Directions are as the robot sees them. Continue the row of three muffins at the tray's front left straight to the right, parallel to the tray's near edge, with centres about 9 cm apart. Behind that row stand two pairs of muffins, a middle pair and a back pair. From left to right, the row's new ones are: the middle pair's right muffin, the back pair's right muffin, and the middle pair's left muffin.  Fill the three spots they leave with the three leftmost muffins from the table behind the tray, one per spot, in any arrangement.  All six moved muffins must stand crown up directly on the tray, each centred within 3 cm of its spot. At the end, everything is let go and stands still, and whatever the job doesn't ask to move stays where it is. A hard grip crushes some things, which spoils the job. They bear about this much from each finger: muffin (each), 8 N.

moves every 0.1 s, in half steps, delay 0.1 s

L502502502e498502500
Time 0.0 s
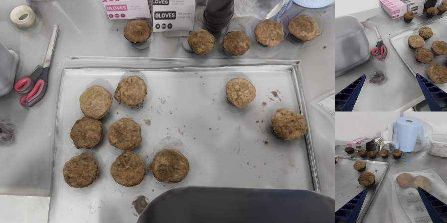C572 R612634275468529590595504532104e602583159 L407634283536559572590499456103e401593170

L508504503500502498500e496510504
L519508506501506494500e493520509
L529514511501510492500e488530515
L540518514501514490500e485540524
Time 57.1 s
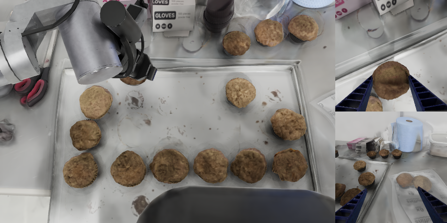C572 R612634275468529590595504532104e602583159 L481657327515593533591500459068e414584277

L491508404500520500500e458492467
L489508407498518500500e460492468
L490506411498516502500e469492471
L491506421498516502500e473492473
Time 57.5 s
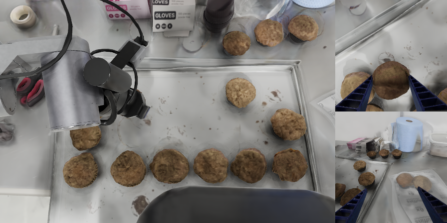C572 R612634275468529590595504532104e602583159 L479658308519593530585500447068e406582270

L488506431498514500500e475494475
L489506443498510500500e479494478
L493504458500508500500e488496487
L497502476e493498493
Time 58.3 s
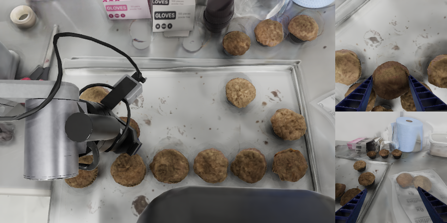C572 R612634275468529590595504532104e602583159 L476659293521594527579500439068e401580265

hold
L500512500
L500524500
L502528496
L504526496
L504524498
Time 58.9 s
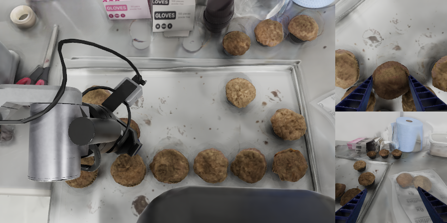C572 R612634275468529590595504532104e602583159 L476664293521594528580500439068e401582265

L502518498
L500512498
L502506500498500500516
L502502500498500500516
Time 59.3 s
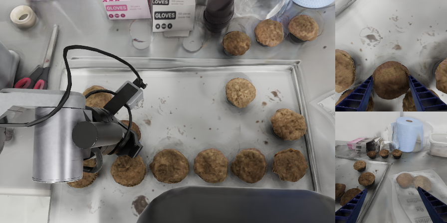C572 R612634275468529590595504532104e602583159 L476667293521594528580500439071e401584266

L502500500500500500510
hold
hold
hold
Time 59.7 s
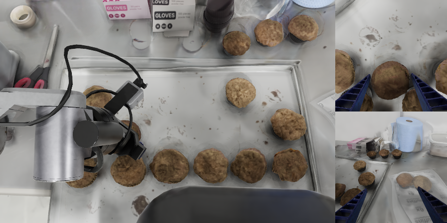C572 R612634275468529590595504532104e602583159 L476667293521594527580500440083e401584266

hold
L500488500
L500476500
L500470502
L500470500
L498482500
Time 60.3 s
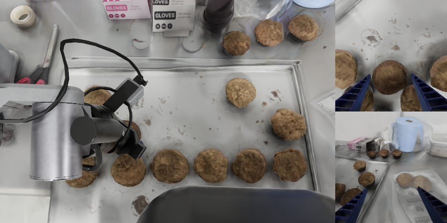C572 R612634275468529590595504532104e602583159 L477662293521594527580500440083e401582265

L498480502
L498474500
L498468504
L498470502
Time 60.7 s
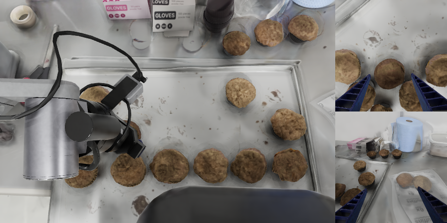C572 R612634275468529590595504532104e602583159 L477658292521594527579500439083e401579265

L498470502
L498482504
L498494504
hold
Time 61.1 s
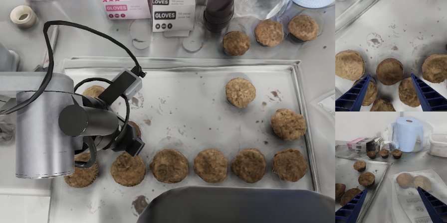C572 R612634275468529590595504532104e602583159 L477653293521594527579500439083e401577264

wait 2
L503498506e502500504
L514496519500500498500e509502511
L532496535501500494500e519506522
L546494551503498492500e528510531
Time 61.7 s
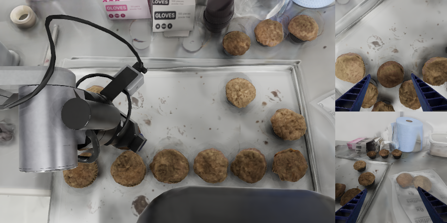C572 R612634275468529590595504532104e602583159 L479653295522594528580499440083e402577266

L558492568505498489500e539514540
L572490580507498489500e547516545
L578492588507496489500e558516548
L587492593509496487500e566518547
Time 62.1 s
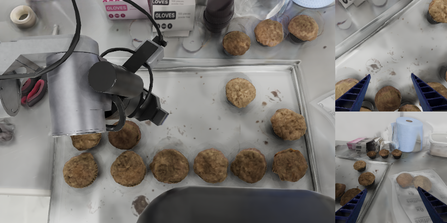C572 R612634275468529590595504532104e602583159 L492651310528591531580495441083e411580273

L589494597509494487500e573518544
L593496594509496489500e581518543
L595498592509496493500e589518538
L592502586509494493500e592518532
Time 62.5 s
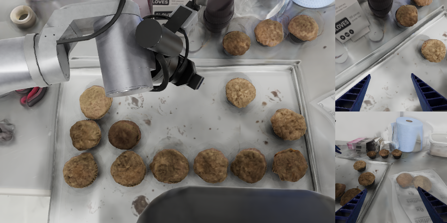C572 R612634275468529590595504532104e602583159 L511650329535586538581492442083e426584282

L590504580509494495500e593516524
L583506573510496497500e593516518
L580506563512496497500e590516510
L571508554512494499500e585514502
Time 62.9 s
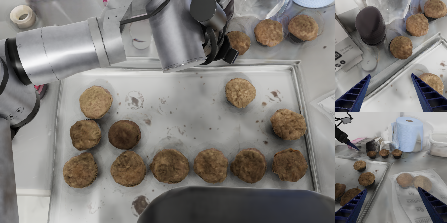C572 R612634275468529590595504532104e602583159 L529651344537582545583493444083e446587287

L565508543510496501500e580512499
L557506538510498501500e572510494
L544506531508498501500e559510491
L533506522506498501500e549508492
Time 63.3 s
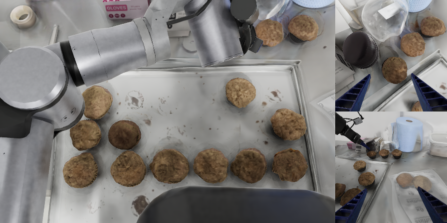C572 R612634275468529590595504532104e602583159 L542653352536578551584497446083e461590287

L526504515506498501500e535506492
L515502510e522504496
L506500503e510502497
hold
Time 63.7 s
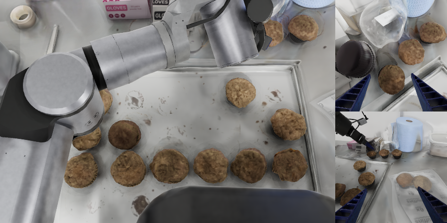C572 R612634275468529590595504532104e602583159 L546653355534577554585500447083e467591286

hold
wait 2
L502512500
L502524500
L502530498
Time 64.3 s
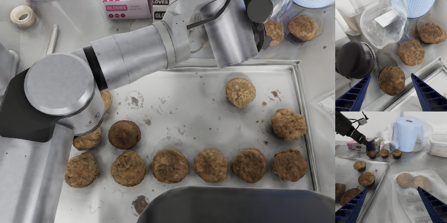C572 R612634275468529590595504532104e602583159 L547654355535576554584500446083e468592286

L500530498
L500530498
L498534498
L500532500
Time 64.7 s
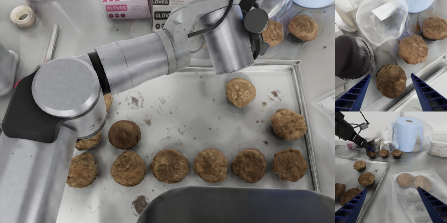C572 R612634275468529590595504532104e602583159 L547660355535577554584500446083e468595285

L500524500
L500522500500500500495
L498524500500500500495
L498524498500500500495
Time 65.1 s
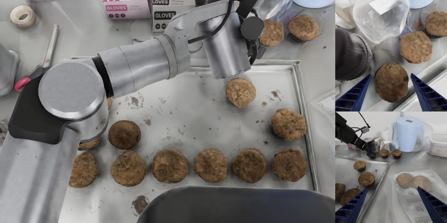C572 R612634275468529590595504532104e602583159 L547664355535576554584500446081e469597285

L500512498500498500495
L502506498498500500495
L502504498500500500495
L500500500500498500495
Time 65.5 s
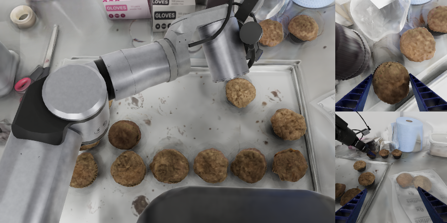C572 R612634275468529590595504532104e602583159 L547667355534577554584500446074e469598285

L500502498500500500495
L500502500500500500495
L500502500500500500495
L498500500500500500495
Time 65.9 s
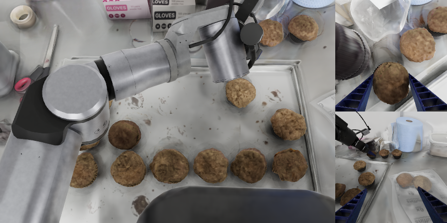C572 R612634275468529590595504532104e602583159 L547667355534576555585500447069e469598285

L500500500500500500495
L500500500500500500495
L500500500500500500495
L500500500500500500495
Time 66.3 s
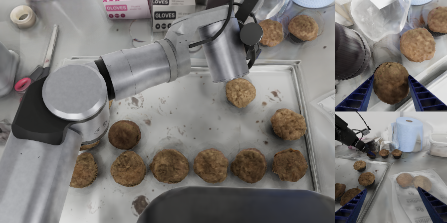C572 R612634275468529590595504532104e602583159 L547667355534576555584500447065e469598285

L500500500500500500509
hold
L500488500
L500476500
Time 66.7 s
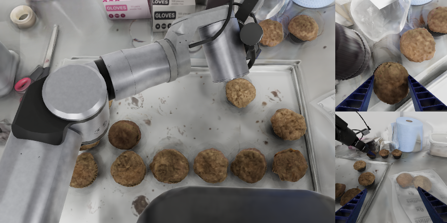C572 R612634275468529590595504532104e602583159 L547667355534577554585500447064e469598285

L500468502
L500466502
L500466500
L502464502
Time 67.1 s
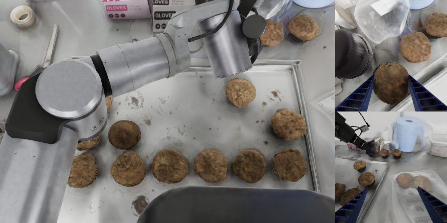C572 R612634275468529590595504532104e602583159 L546662355534577554585500447064e468596285

L502466502
L502478502
L500490502
L500496500
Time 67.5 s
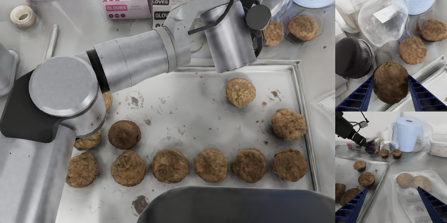C572 R612634275468529590595504532104e602583159 L547657355534577555585500447064e468593285

L500496500
L500496500
L500496500
L502496500
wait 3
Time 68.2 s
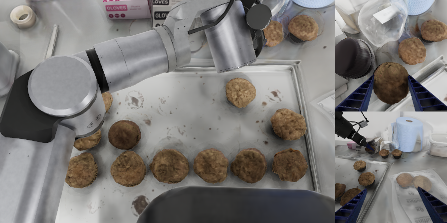C572 R612634275468529590595504532104e602583159 L547656355534576555584500446064e467593286

hold
L496500500e494500501
L482502502498502498500e476502505
L462504504498504496500e451504510
L442506505497506494500e427506510
L427506496497508494500e408508508
